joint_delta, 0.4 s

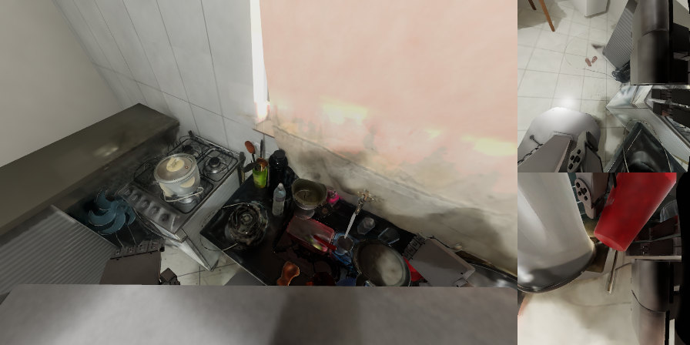R joints 92 -25 7 59 -107 -62 -64, 222 -685 168, 11 -90 -43, -94 4 -33, 51, tips -104 -28 156, -140 -107 142, -104 -113 143, -51 -80 42, -34 -101 42. L joints -29 -87 -43 131 118 -58 106, 139 325 270, -21 12 -97, 51 86 0, 129, tips -106 23 157, -177 161 136, -153 183 138, -46 83 41, -29 103 40. Torso joints 142. Base. Camera 36 1 915, 66 1 -76, 1 -100 -1

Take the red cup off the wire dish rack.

R456577543658549531373489t500500500i500500500m500500499r500500499l500500500 L500500500500500500500499t500501500i500500500m500499500r500500499l500500500 B500500500
